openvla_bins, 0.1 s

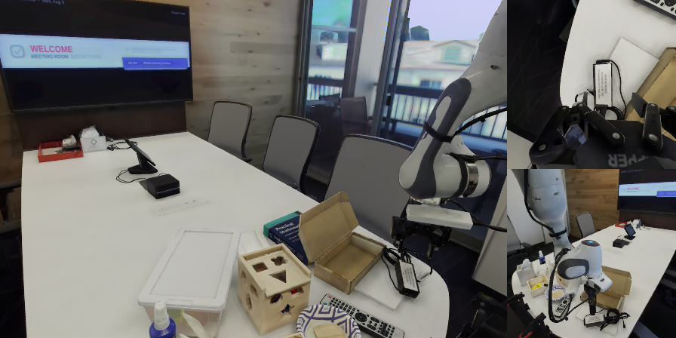R 452 236 844, -1 94 34, -95 -12 28, 73. Camera 636, 2 -94 -35

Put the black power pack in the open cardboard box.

128 130 129 128 128 128 210
